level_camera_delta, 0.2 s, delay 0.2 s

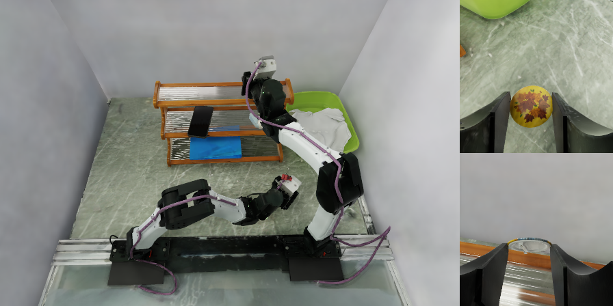R 83 609 698, -23 -7 97, 97 0 23, 43. L 242 880 393, 72 22 66, 67 0 -74, 43. Camera 956, 1 85 53, 100 -2 0

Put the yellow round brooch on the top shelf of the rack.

R505503506503500499499 L500505499499500502498
